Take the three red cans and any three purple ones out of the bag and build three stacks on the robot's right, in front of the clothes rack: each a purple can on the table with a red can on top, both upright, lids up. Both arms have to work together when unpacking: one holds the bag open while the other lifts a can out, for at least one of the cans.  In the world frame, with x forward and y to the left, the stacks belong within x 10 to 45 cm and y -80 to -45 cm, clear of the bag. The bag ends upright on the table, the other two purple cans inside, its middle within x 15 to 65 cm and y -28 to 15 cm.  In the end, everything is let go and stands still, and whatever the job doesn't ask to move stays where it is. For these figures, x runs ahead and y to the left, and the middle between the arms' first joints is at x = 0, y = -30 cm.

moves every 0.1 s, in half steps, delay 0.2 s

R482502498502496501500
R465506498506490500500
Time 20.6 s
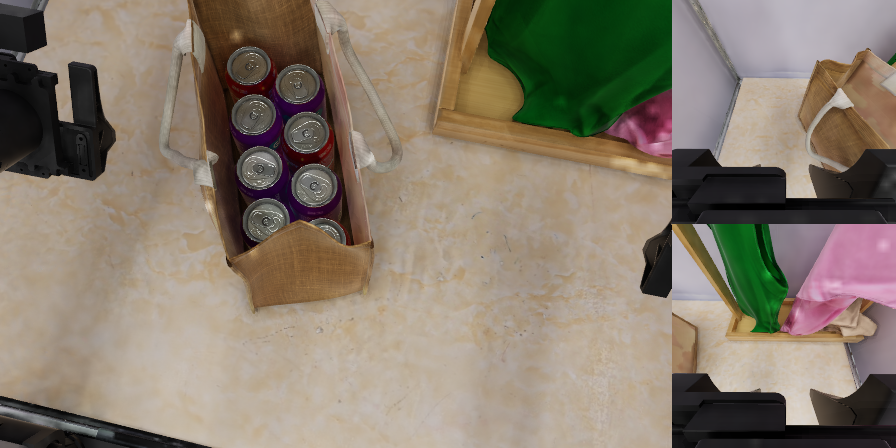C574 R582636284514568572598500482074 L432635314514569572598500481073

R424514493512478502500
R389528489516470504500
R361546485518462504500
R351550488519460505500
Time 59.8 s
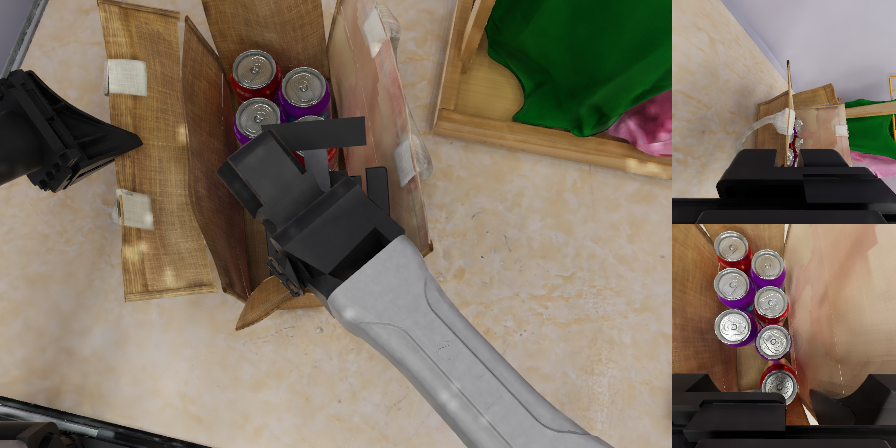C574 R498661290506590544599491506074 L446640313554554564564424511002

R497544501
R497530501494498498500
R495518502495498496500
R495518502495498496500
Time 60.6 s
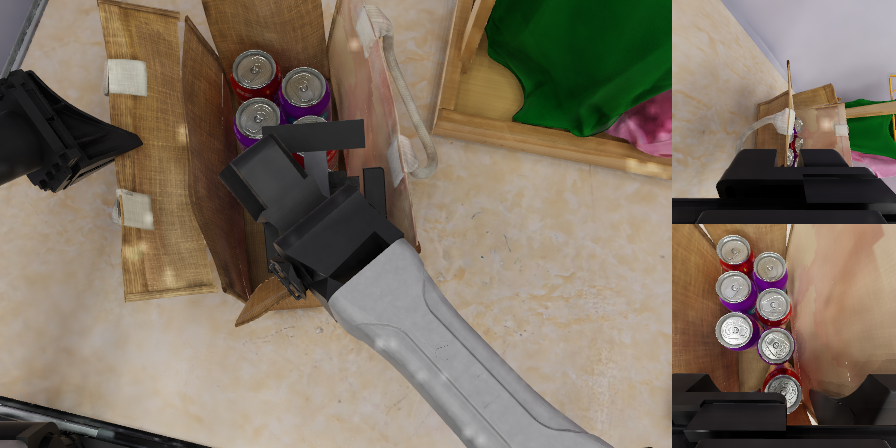C574 R497662291504589546600493506073 L446640313554554565564424511002

R496524501
R496524501
R496522501
R496520501
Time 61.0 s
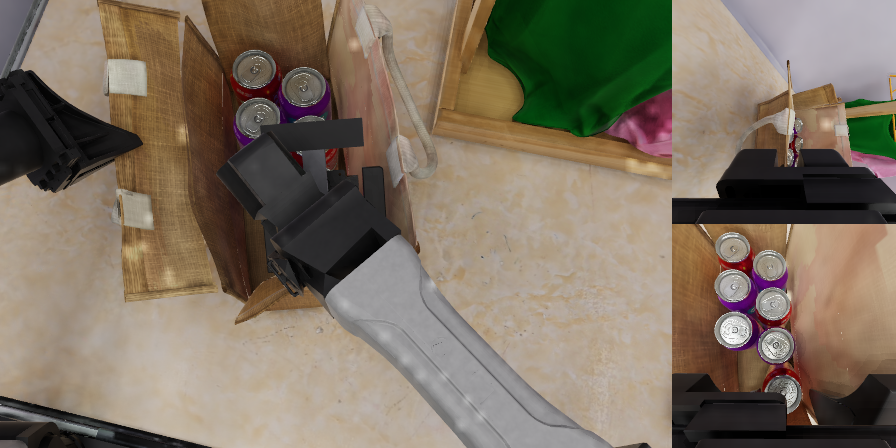C574 R497662291505589545599492506073 L446640313554554565564424511002

R496514501
R496508499
R497504497
R499504497
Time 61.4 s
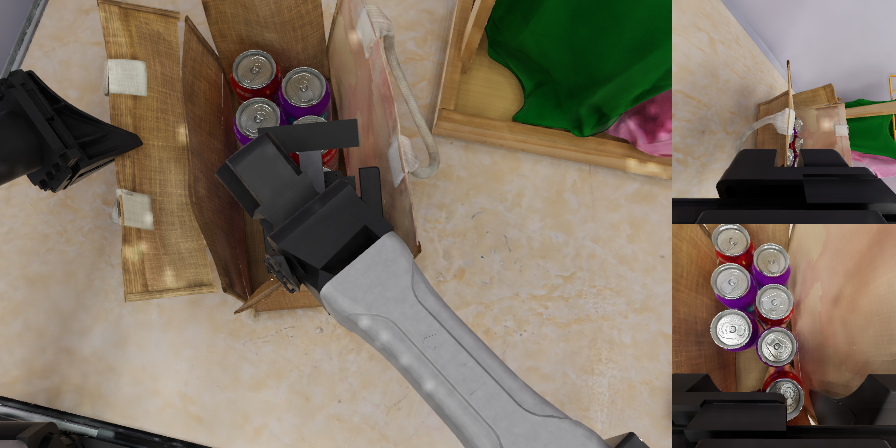C574 R497665291505590544599491507073 L446640313554554564564424511002

R499504497
R499504497
R499504497
R499502496
R499502496
R502502494
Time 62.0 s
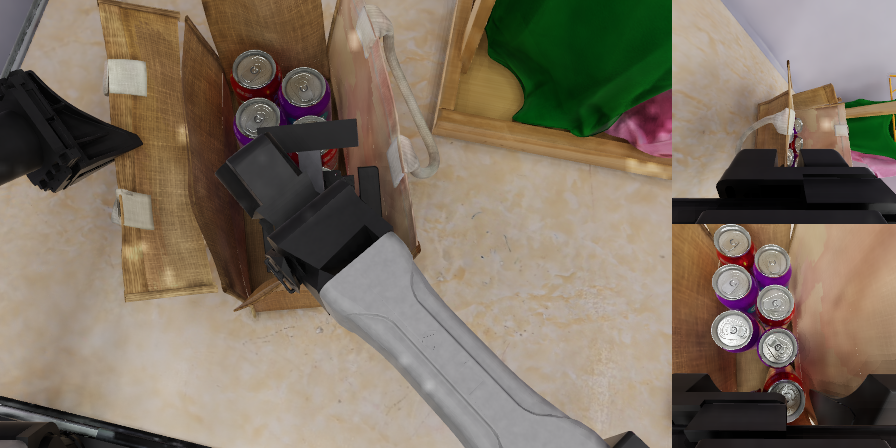C574 R496665292505590544599491507073 L446640313554554564564424511002

R502500494
R502500494
R502498494
R502498494
R502498494498502499460
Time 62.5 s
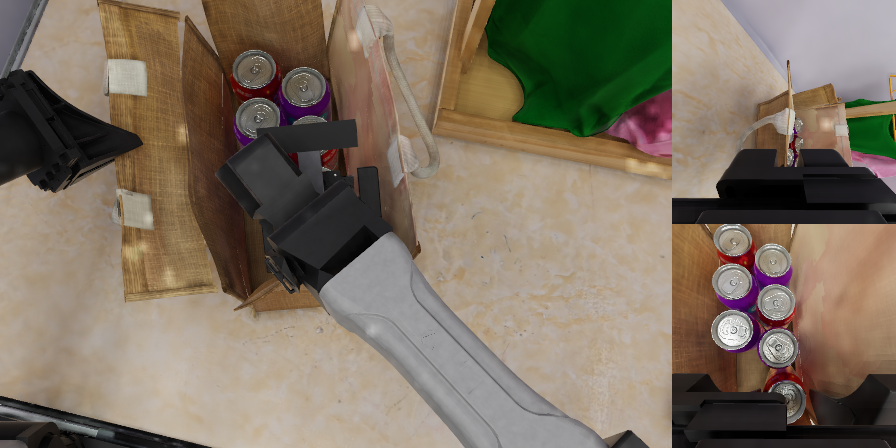C574 R496665292505590544599491508073 L446640313554554564564424511002

R502498494498502499460
R504498495498502499460
R504498495498502499460
R504498495498502499460
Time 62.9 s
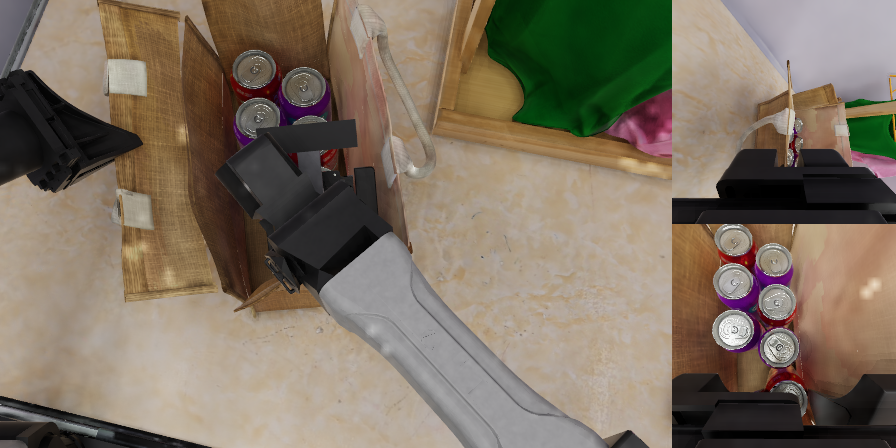C574 R496665292504590544599492508063 L446640313554554564564424511002

R497482497498498499490
R489464496498492499490
R470424495500482500490
R455384496504474501490
R448340502519464507490
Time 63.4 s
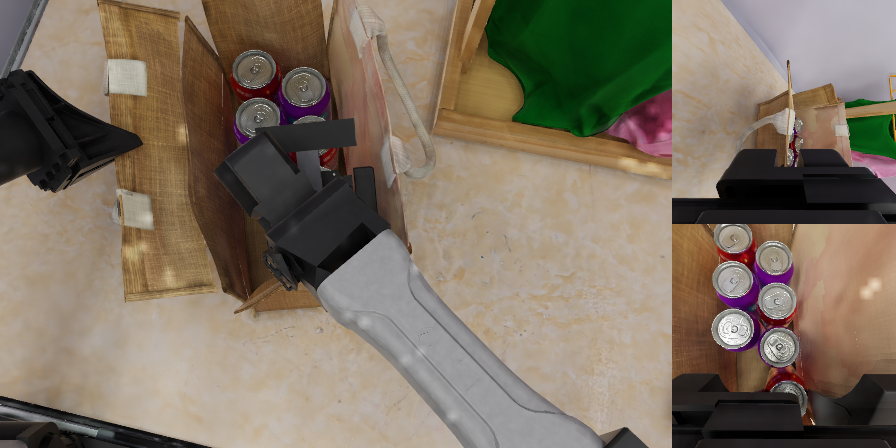C574 R496665291505591542599490509063 L446640313554554565564424511002

R441308504532458516490
R457292506547460523490
R473294509554462528490
R491294514559464532490
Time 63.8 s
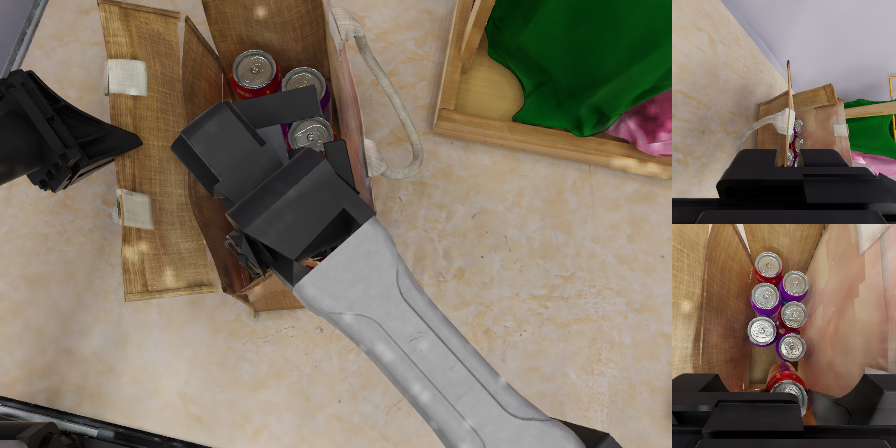C574 R490648291499590545597490522063 L446640313554554565564424511002

R498262523568466542490
R504232531576468553490
R504218536582470560490
R530240545577480556490
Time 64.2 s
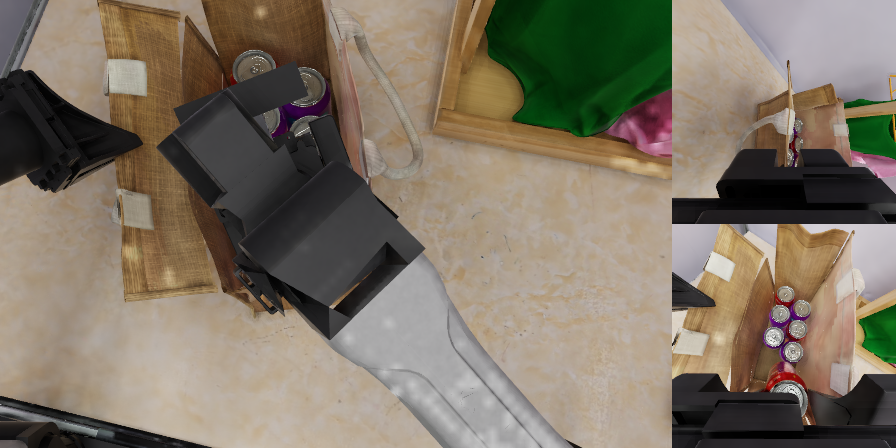C574 R490633290487584553592490538063 L446640313554554565564424511002

R550266548569488549490
R582310549556498538490
R607338545547504530490
R627356536540512525490
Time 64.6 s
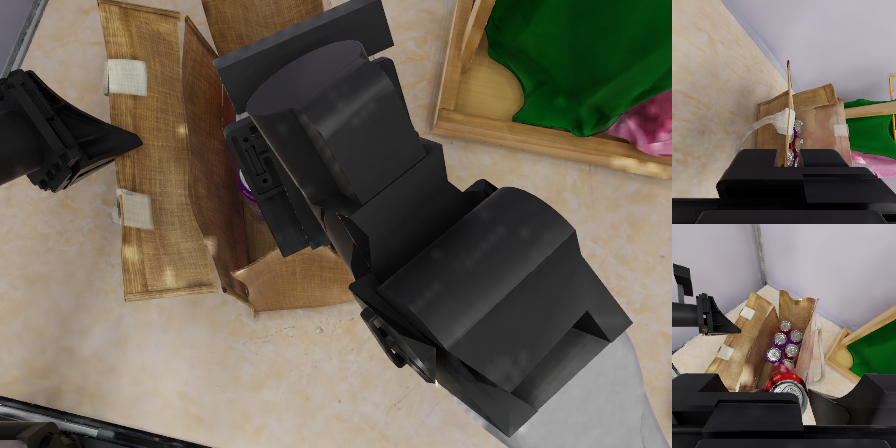C574 R497610294470570565590497544063 L446640313554554565564424511002

R647366524536516519490
R656382499529524513490
R661398480525528507490
R653416454521536506490
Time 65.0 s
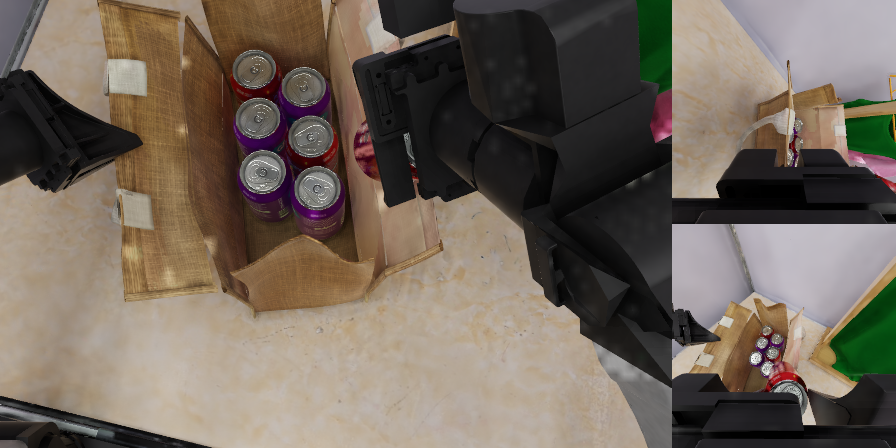C574 R514606300471568567592501538063 L446640313554554565564424511002

R645434436518540504490
R629442421519546505490
R626442418523552506490
R626444416526560505490
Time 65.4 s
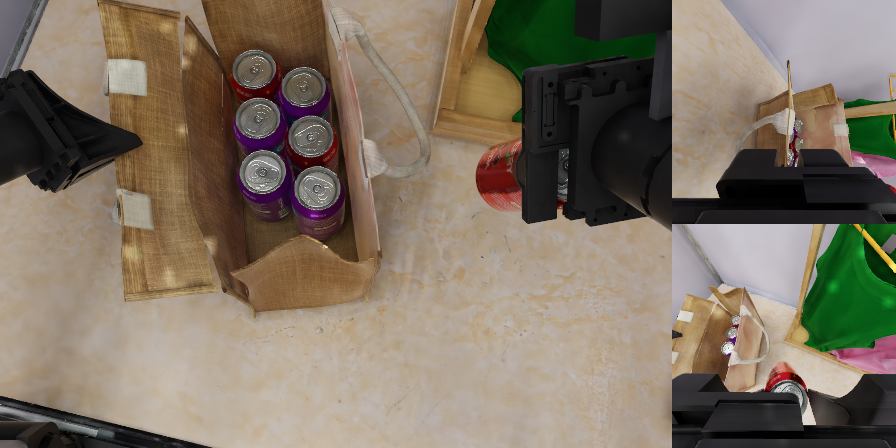C574 R543607292488576564598501518063 L446640313554554565564424511002

R631448416525566503490
R632454418523568500490
R632464418520568497490
R632474418518566496490
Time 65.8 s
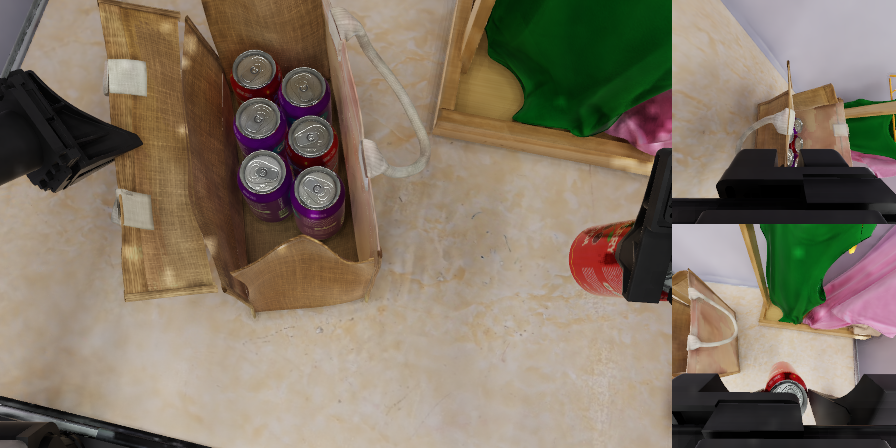C574 R563610275506581558600500490063 L446640313554554565564424511002

R631478416515564493490
R631482416514564490490
R630484418514560486490
R620488427513552483490
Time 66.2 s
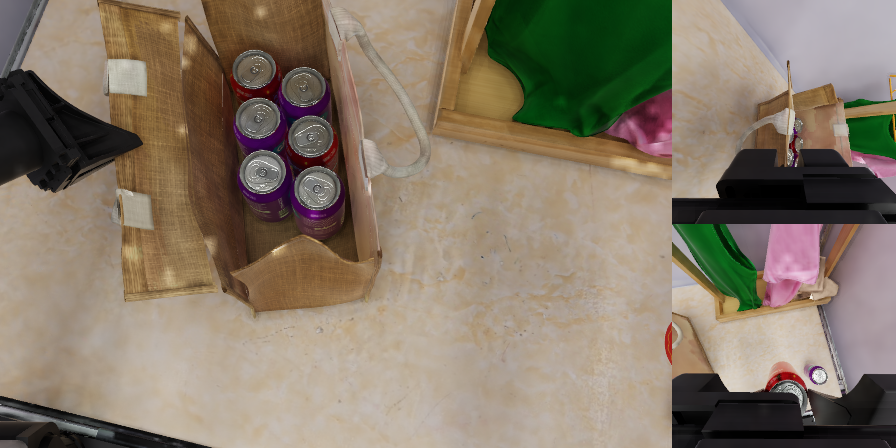C574 R582614260522586546592498461063 L446640313554554565564424511002

R611492434511544483490
R585502461511528483490
R562512482510516484490
R542522509512504485490
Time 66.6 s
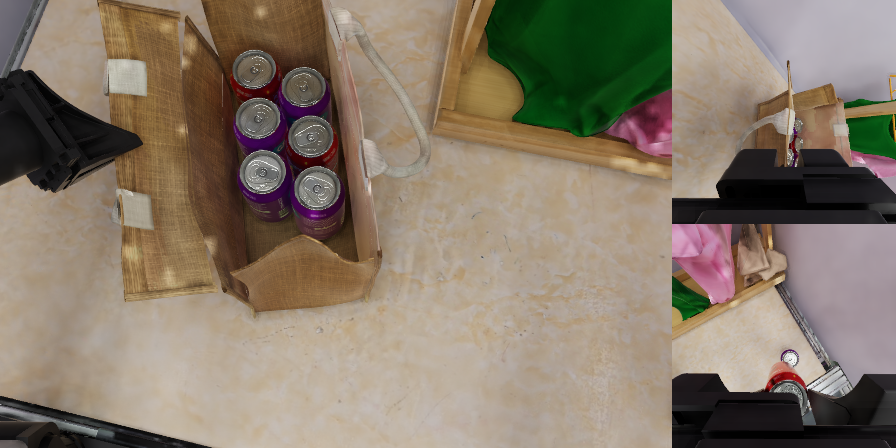C574 R601621242533591526572494430063 L446640313554554565564424511002

R536528524514500484490
R537514533520498480490
R538500535523498477490
R541476539529500474490
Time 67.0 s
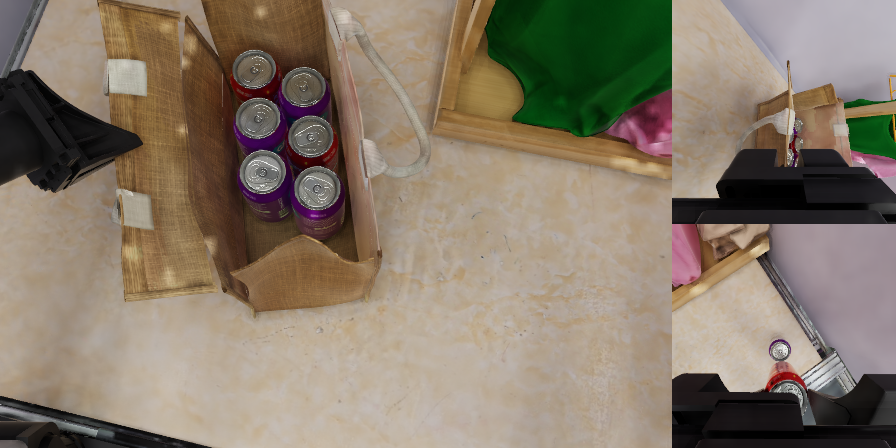C574 R603633237526596513569491428063 L446640313554554565564424511002

R541464539531500473490
R538458535531500473490
R538458537529500472490
R538458537530500470490
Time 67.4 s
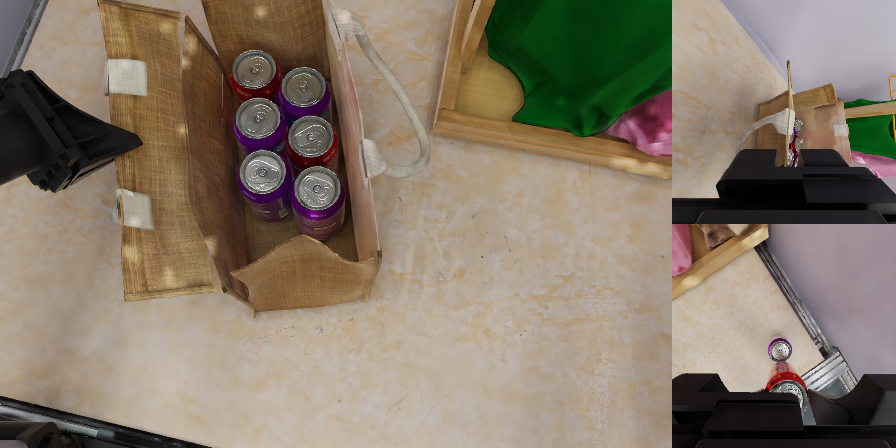C574 R603637237525596511569491428063 L446640313554554565564424511002

R538458537530500470490
R536460536529498474490
R531468533523498479490
R526478527516500487490
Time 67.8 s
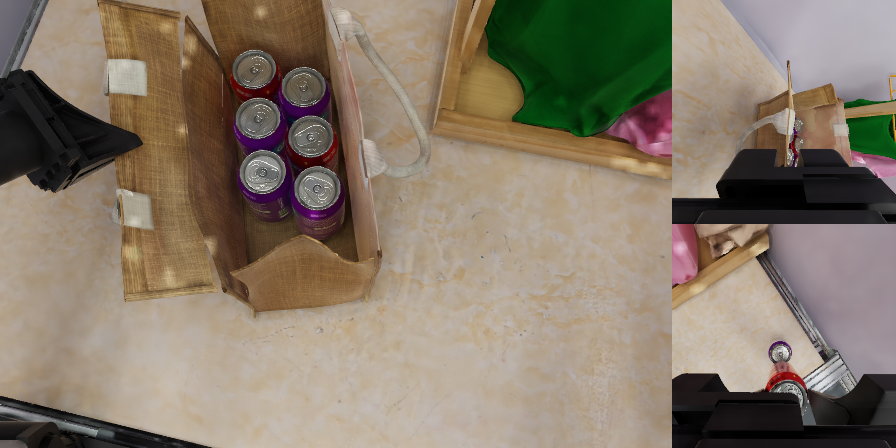C574 R604635238529594516569491428063 L446640313554554565564424511002

R521484523512500490490
R515486516509500493490
R509488510506500496490
R505492504
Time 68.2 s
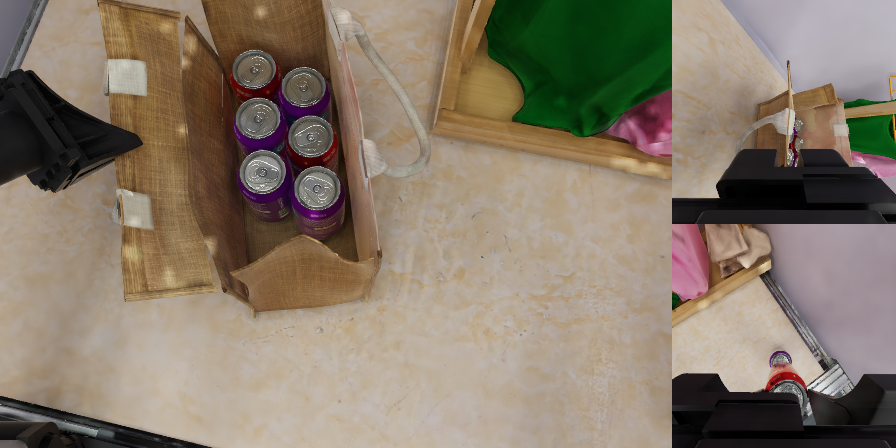C574 R607633240534591522569492428063 L446640313554554565564424511002

hold
hold
hold
hold
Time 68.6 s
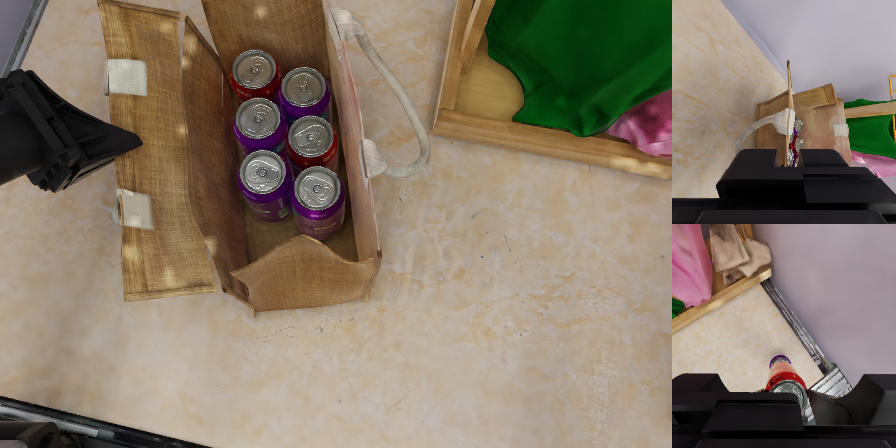C574 R608632241536590524568492427063 L446640313554554565564424511002

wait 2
R501510504
R505518510501500498490
R505522515
R505528517
R500528511
R498526506
R497522503
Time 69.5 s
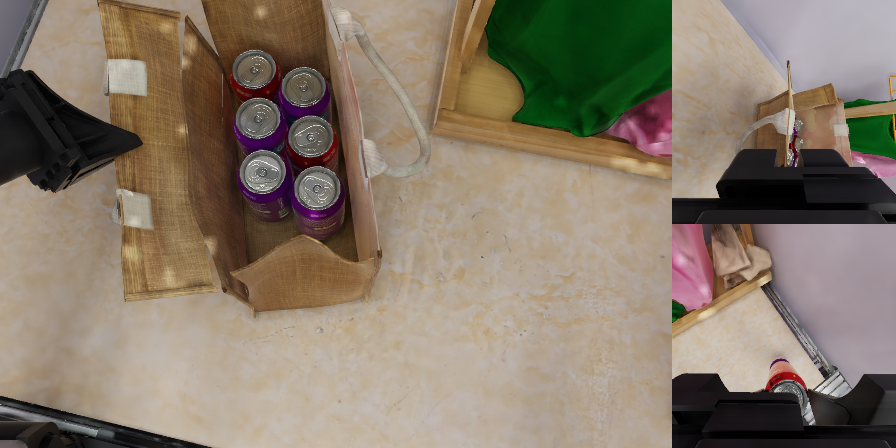C574 R609632243537589526568493427063 L446640313554554565564424511002

R497520503
R495520502
R495520502
R496518501
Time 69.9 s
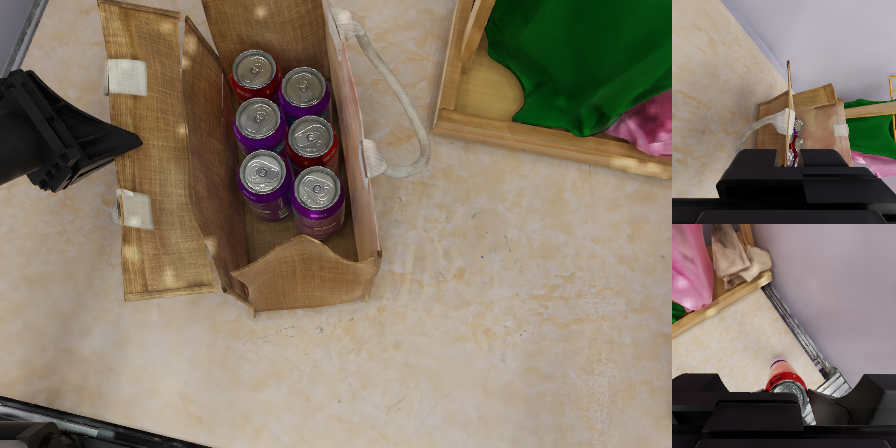C574 R610633243538589526568493427063 L446640313554554565564424511002

R497510501
R499504502
hold
hold
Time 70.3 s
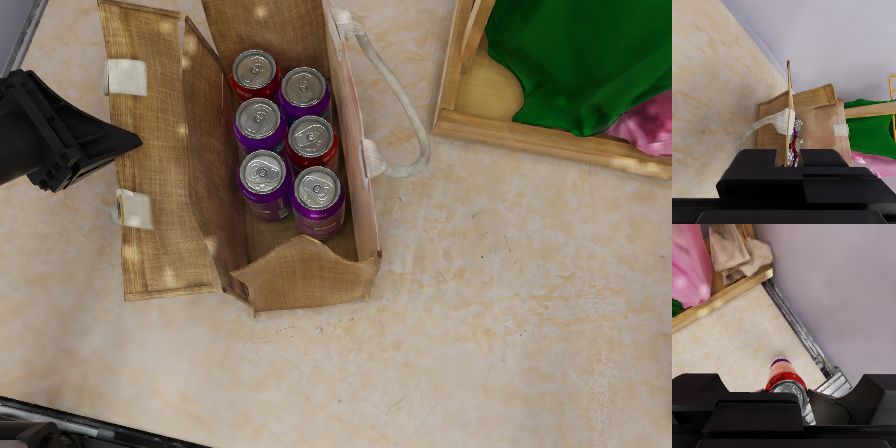C574 R609635243536590525569492428063 L446640313554554565564424511002

hold
hold
hold
R501506498
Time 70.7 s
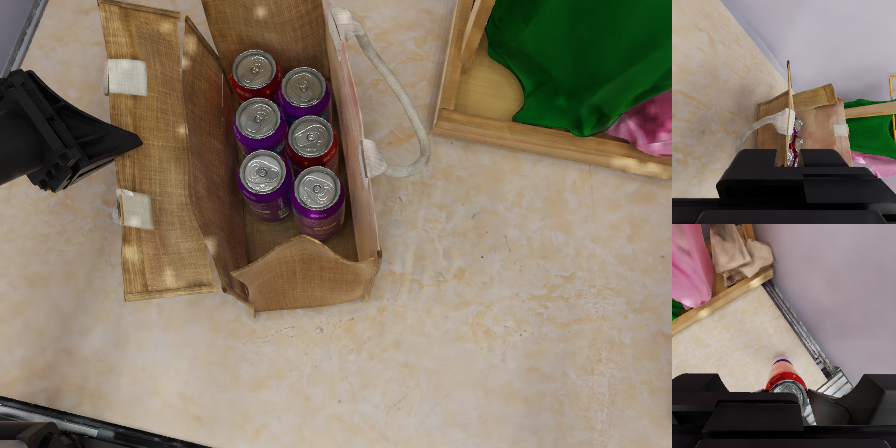C574 R609635244536590526568493427063 L446640313554554565564424511002

R501512498
R501514498
R501512498
R500504500
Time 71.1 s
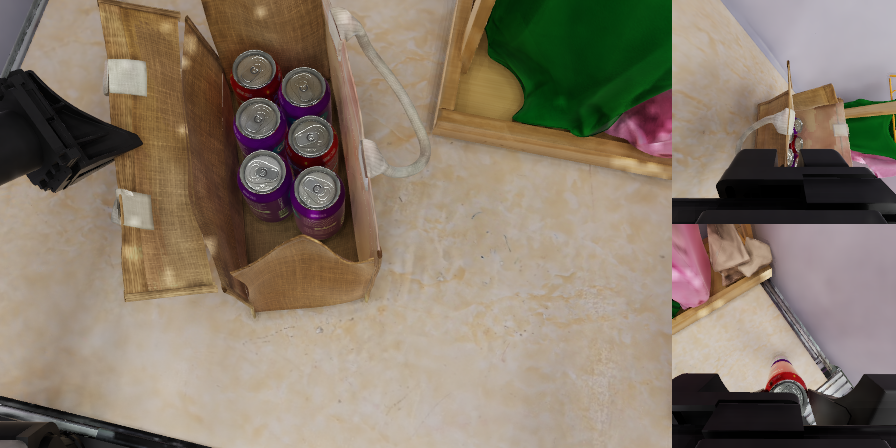C574 R609636243536590525568492427063 L446640313554554565564424511002

R501504498
R501504498501500498514
R501504498501500498511
R500504500501500498511
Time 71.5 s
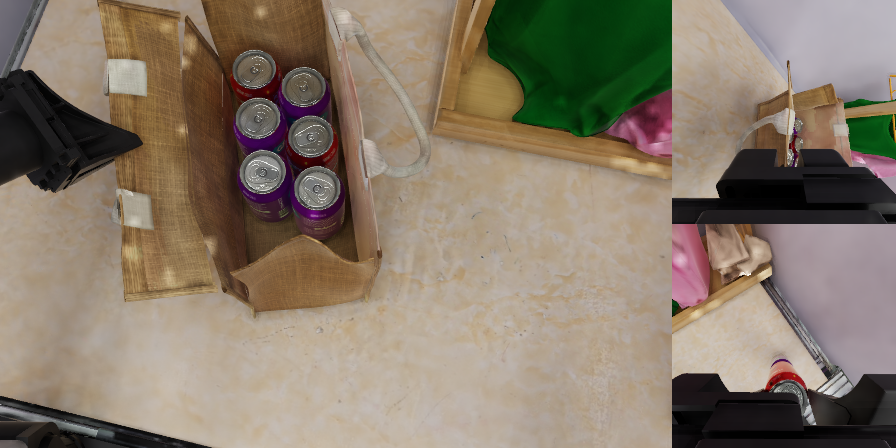C574 R609637243536590525568492427063 L446640313554554565564424511002

R497504497
R492504493
R492502493
R492502493
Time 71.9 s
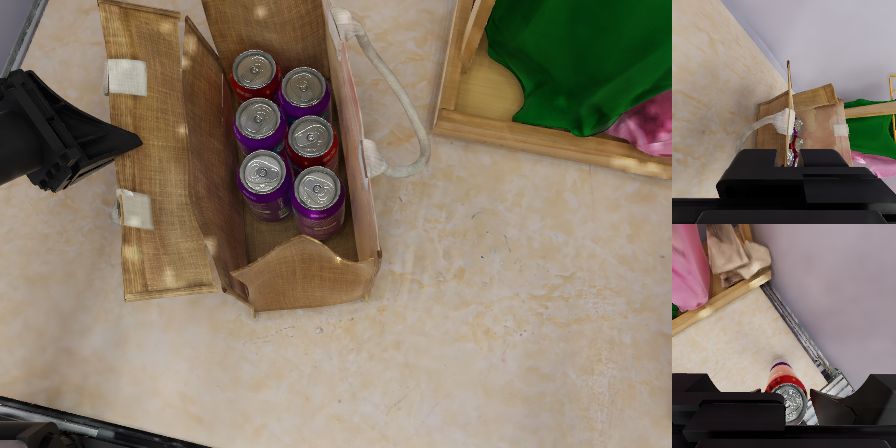C574 R610637244538589526568492427074 L446640313554554565564424511002

R493484495501498504500
R493466495502496505500
R490424498509492505500
R487386506515488505500
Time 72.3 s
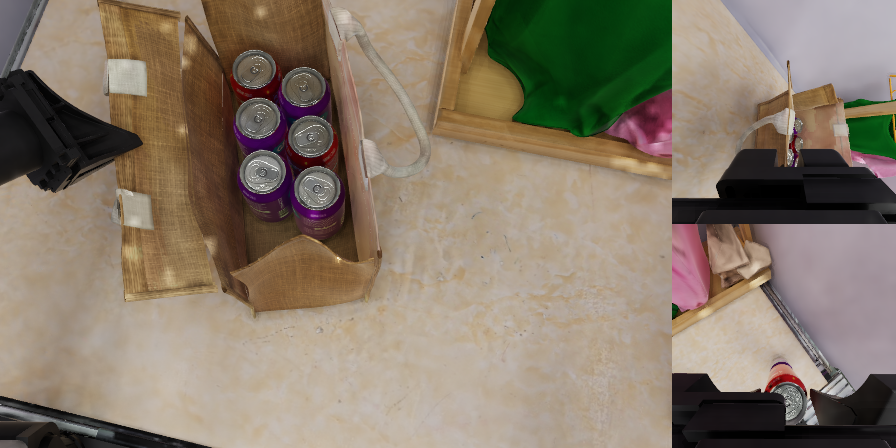C574 R610636244538589526568492427074 L446640313554554565564424511002

R457396531514474507500
R425430549509460512500
R384478568499446515500
R363500584495440515500
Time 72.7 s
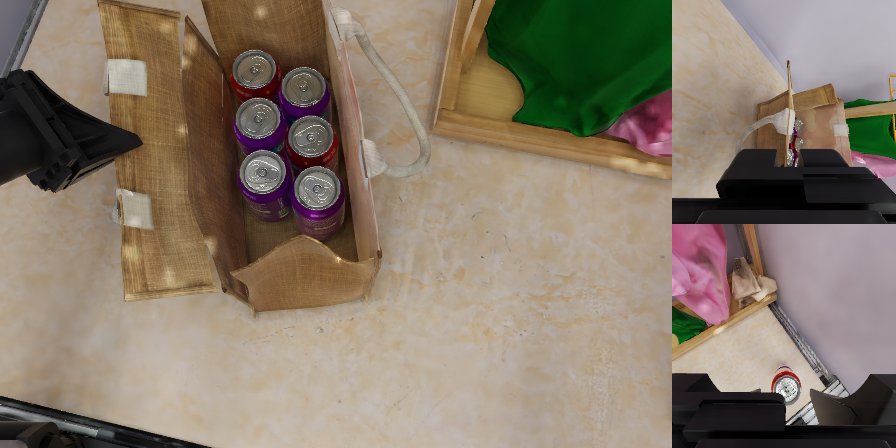C574 R608619247541583538571497429074 L446640313554554565564424511002

R360504591496442511500
R367498596499448508500
R374492599502452505500
R377490602506452502500
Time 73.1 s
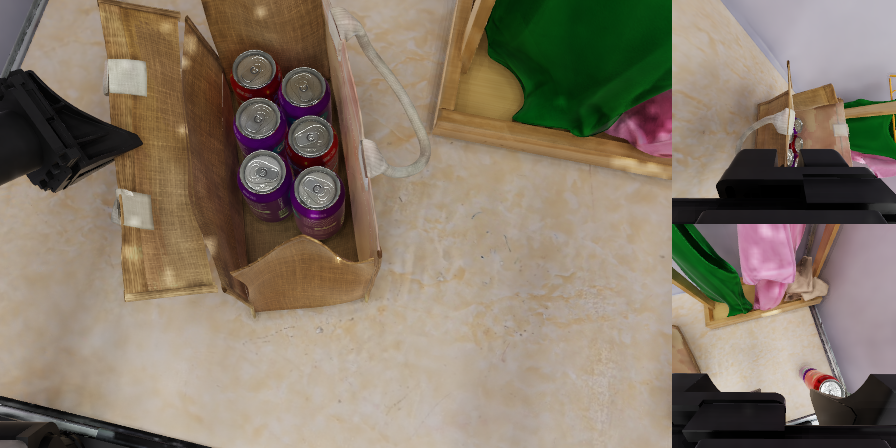C574 R586617261522584549591499459074 L446640313554554565564424511002

R379488609508452501500
R379486615511450500500
R378486619513450500500
R375486620513446500500
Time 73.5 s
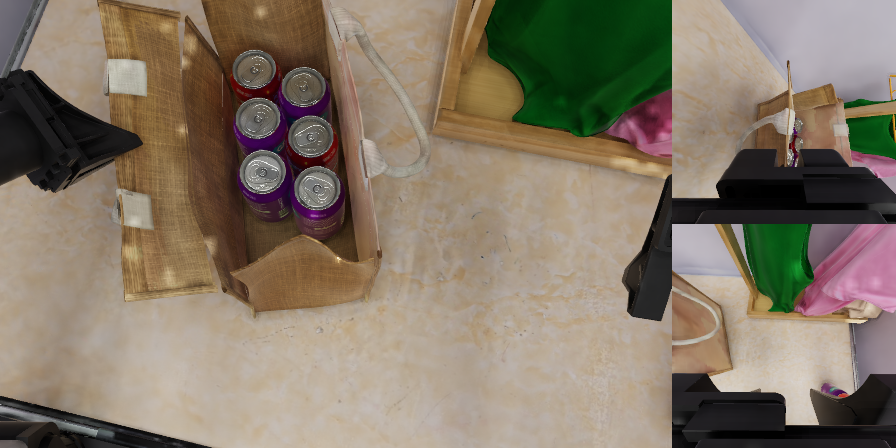C574 R564617275505585553599501489074 L446640313554554565564424511002

R370488612513442500500
R361490607515438501500
R351496588515432505500
R343498575517428506500
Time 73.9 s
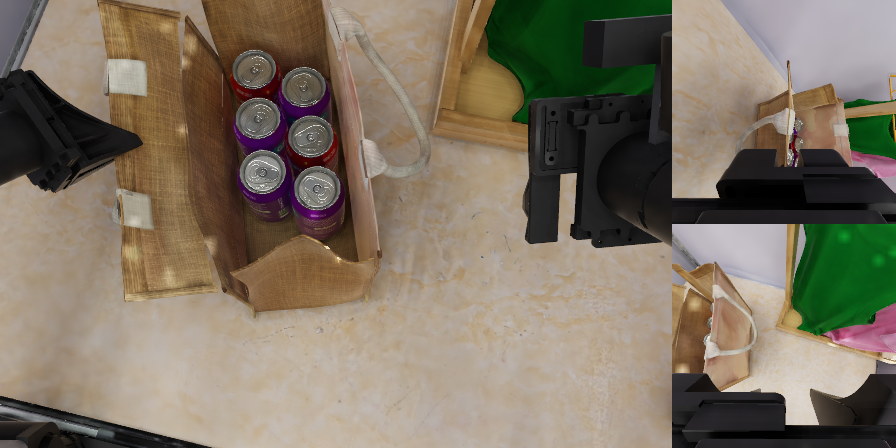C574 R544615292492581557599500514074 L446640313554554565564424511002

R338500560518428509500
R330500551521428512500
R327502543524434517500
R323502542525440520500
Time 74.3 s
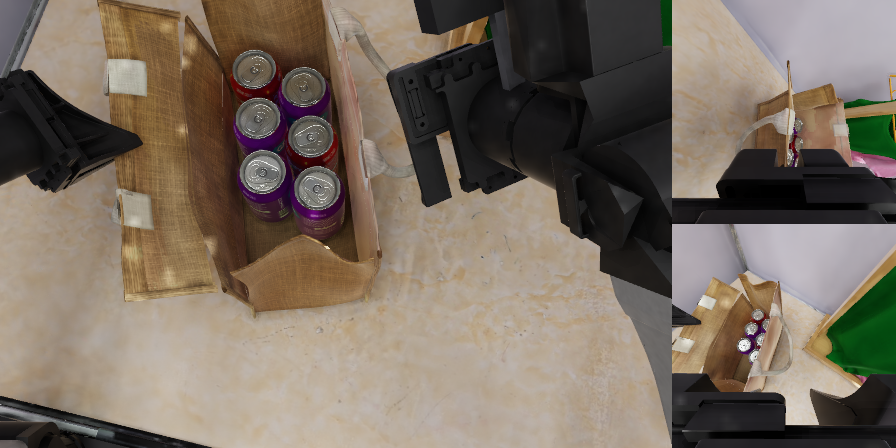C574 R520615302471576558589500545074 L446640313554554565564424511002

R321500541528450523500
R318498544530456528500
R337518538524464522500
R356536539519470518500
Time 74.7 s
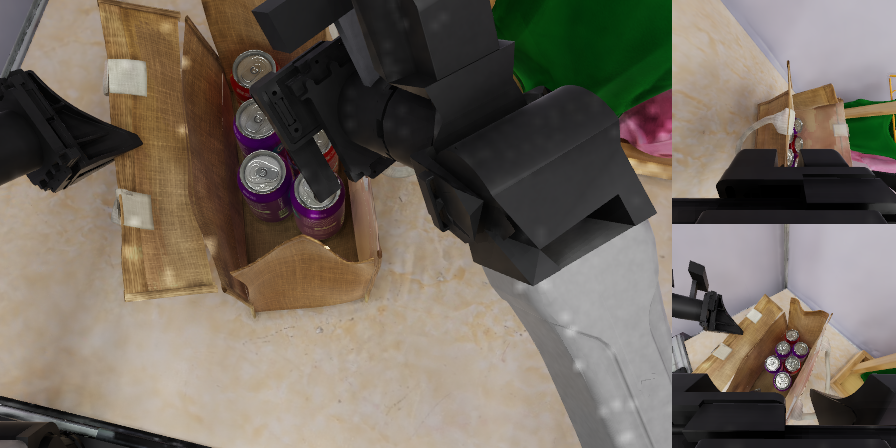C574 R494615306449567555574501567074 L446640313554554565564424511002

R395582536504478501500
R427616531493484489500
R464644523484488475500
R490654516478492466500
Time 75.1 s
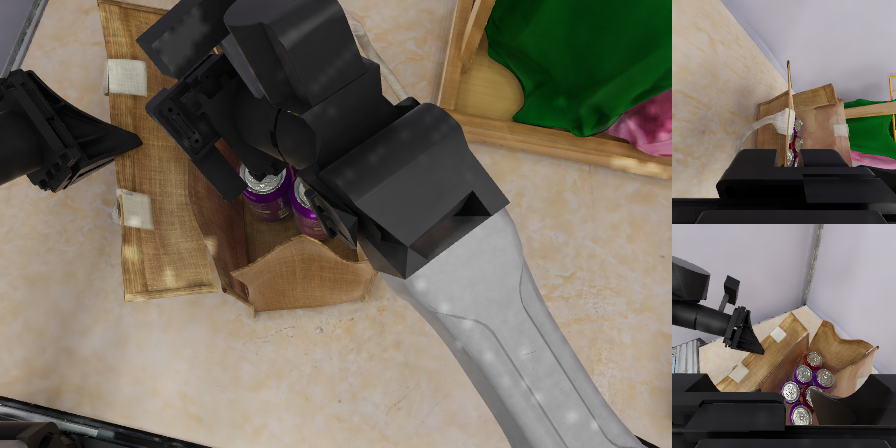C574 R474621309439560551565501576074 L446640313554554565564424511002

R531624507479496465500
R567596497480500463500
R604564489482504462500
R626550488482508462500
